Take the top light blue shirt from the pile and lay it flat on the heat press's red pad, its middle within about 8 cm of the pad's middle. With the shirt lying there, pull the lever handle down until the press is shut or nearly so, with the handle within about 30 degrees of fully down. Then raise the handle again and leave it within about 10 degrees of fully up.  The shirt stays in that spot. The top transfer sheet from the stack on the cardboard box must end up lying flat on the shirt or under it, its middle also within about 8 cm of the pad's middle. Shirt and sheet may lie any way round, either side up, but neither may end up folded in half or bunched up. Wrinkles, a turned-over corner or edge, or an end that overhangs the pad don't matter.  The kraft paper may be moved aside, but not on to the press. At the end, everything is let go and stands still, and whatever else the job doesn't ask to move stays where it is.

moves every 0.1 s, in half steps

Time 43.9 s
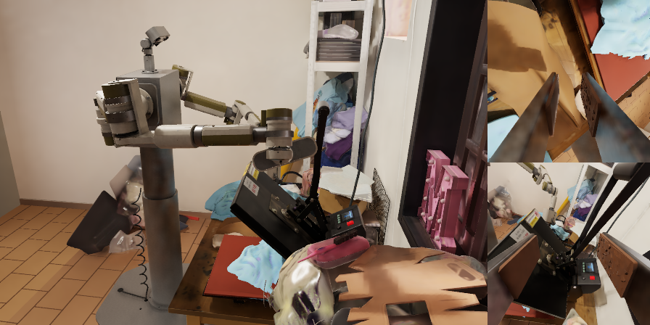C519 R537575502517532593594467494060 L528676624499589454450460423022

R597384580489510515500
R579390578489510513500
R562400571491510511500
R545416558493508509500
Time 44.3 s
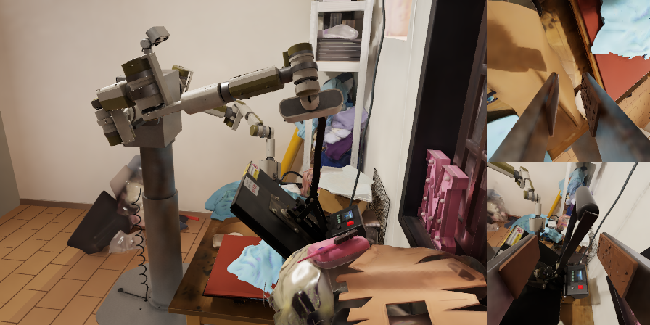C519 R552554517521541589596476488060 L528676624499589454450460423022

R530436546495506506500
R516462529
R507486511
R502498504
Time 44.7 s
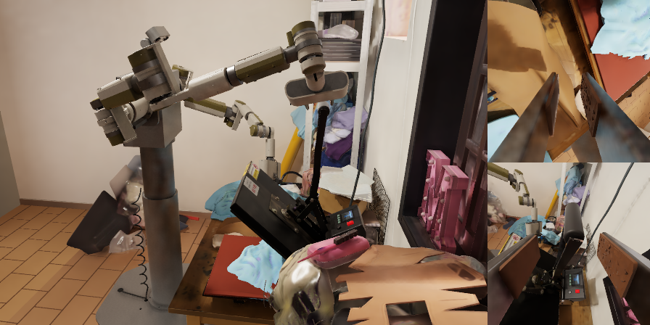C519 R556547522522542588597478486060 L528676624499589454450460423022

hold
hold
hold
R507502509500500500519
R512506519500500500519
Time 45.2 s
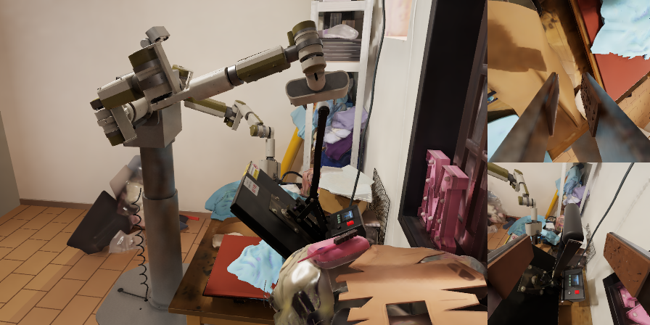C519 R557547523522542588597478486076 L528676624499589454450460423022

R514506523500500500505
R509504515
R507508517
R508510521
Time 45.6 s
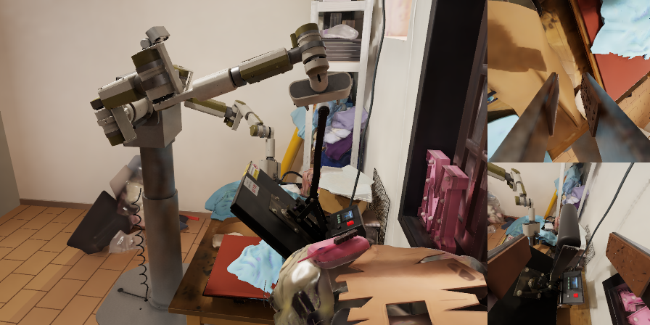C519 R559549527522543588597478486079 L528676624499589454450460423022

R508512523
R506510522
R506510520
R505508516
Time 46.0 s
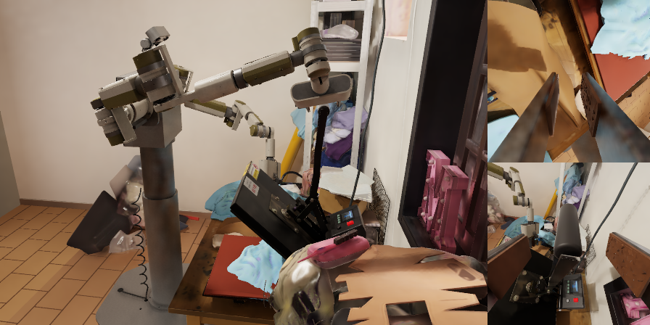C519 R560551532522543588597478486079 L528676624499589454450460423022

R505506512
R503506512
R503506514
R503506512
